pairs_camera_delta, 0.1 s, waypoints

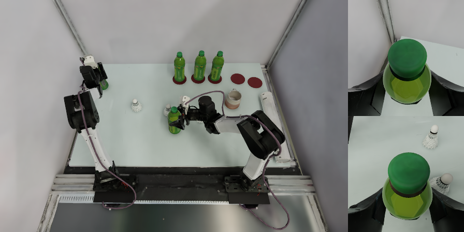R -7 9 945, -96 -3 29, 18 -85 49, 65. L -453 -259 1114, -26 -70 66, 96 -24 11, 66. Camera 939, -2 -51 -86

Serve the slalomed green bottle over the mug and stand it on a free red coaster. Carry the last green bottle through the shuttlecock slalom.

R: position x=+0 y=-16 z=-31 rotation rx=-0.2 ry=-0.1 rz=+0.1 grip=-41 | L: position x=-1 y=-15 z=-27 rotation rx=+0.1 ry=-0.2 rz=+0.4 grip=-41
